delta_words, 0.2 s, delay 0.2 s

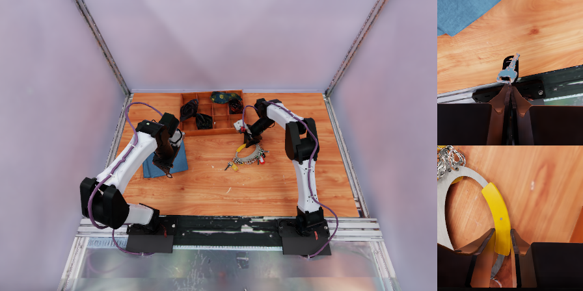R 121 925 553, -64 71 -27, -37 3 93, 18. L -213 795 357, 2 100 6, 95 0 -31, 2. Camera 944, -1 86 51, 100 1 0

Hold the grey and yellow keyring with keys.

R left 3 up 26 near 2 tipleft 1 close 18 L right 0 close 2
